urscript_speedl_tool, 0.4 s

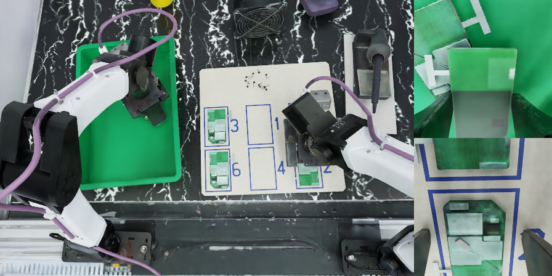R 165 831 208, 0 95 30, 100 -1 1, 69. L -212 827 350, -16 95 27, 85 -1 53, 43. Camera 850, -8 95 30, 100 8 0

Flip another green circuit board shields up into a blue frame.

speedl(in_tool([0.056, -0.017, -0.111, 0.43, 0.25, 0.14]), a=5) # right
rq_move(5) # right
speedl(in_tool([0.046, 0.012, -0.109, -0.28, 0.07, -0.04]), a=5) # left
rq_move(169) # left
